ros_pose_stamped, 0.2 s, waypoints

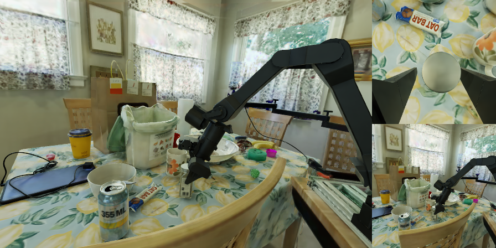R 418 -156 74, 42 4 -91, 11 -99 0, 68. Camera 365 348 356, 14 -97 -21, -99 -16 7
pose: {position: {x: 0.4178, y: -0.1561, z: 0.0738}, orientation: {x: -0.975, y: -0.054, z: -0.216, w: 0.011}}
gripper: {position: 0.0679}

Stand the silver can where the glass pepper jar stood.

gripper: {position: 0.0696}
